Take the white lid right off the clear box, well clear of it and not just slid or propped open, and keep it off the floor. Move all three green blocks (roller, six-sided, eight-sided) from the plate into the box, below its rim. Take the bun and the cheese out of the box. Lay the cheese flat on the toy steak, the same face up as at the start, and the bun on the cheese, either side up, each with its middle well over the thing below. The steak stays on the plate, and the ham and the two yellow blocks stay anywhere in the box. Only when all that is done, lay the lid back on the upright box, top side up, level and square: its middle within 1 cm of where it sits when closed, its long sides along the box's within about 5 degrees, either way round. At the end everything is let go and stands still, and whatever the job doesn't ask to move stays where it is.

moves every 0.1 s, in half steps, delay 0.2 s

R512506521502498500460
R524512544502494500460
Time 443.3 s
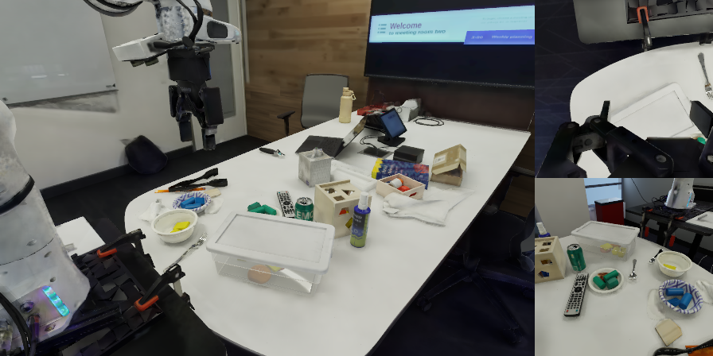C526 R469550375499599489437508577088e368457324

R540518568504492500461
R551520583506490502471
R557520589506490502480
R560522591506490502489
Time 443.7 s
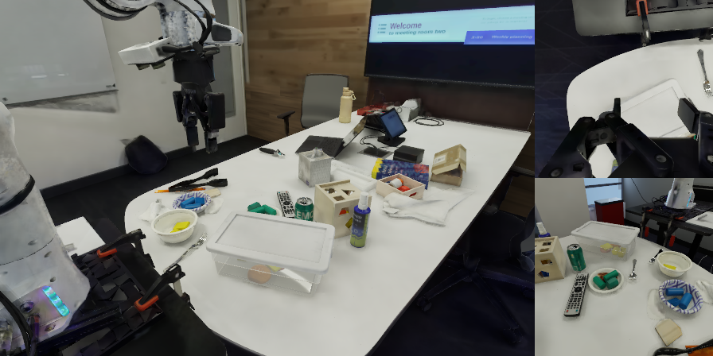C526 R471552380501599490434508575062e371456326

R562522594506490502500
R564522594506490504500
R564520596506488504500
R566520596506488502500
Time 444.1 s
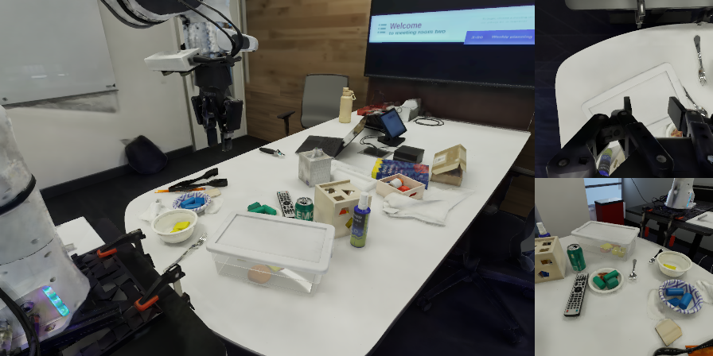C526 R478555392501600493431506572046e382452332

R566522596506488502500
R562522596506488502500
R559520589506488502500
R554518579506490502500
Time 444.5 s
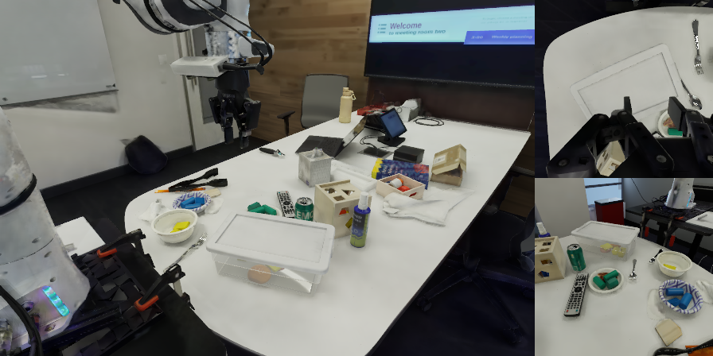C526 R485558405501600495427504568046e393450341

R546514568506492502500
R538508553504494500500
R532506547504494500500
R527502542504494500500
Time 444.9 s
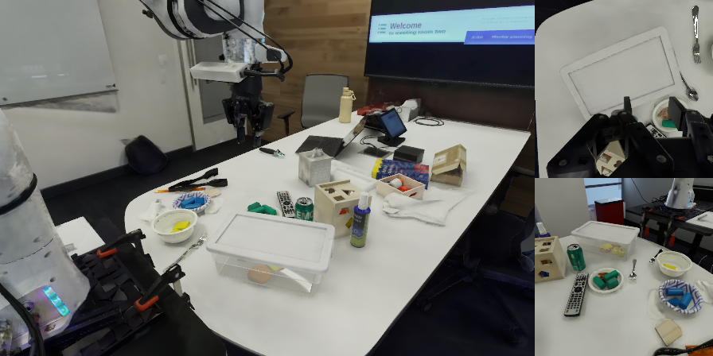C526 R491561414500600497424502565046e402449349

R525502538506494501500
R523502536506496501500
R521502534506496501500
R519502532
